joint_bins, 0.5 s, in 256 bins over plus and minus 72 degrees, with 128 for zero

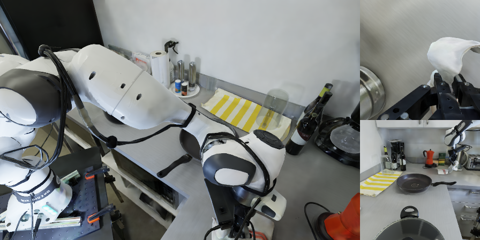R joints -23 36 -13 -91 -9 122 -9, 538 -413 143, -21 -17 -96, 30 93 -23, 7. Camera 318 -521 770, 31 68 -67, 91 -42 0

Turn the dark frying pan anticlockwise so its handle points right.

128 128 127 128 129 128 128 181
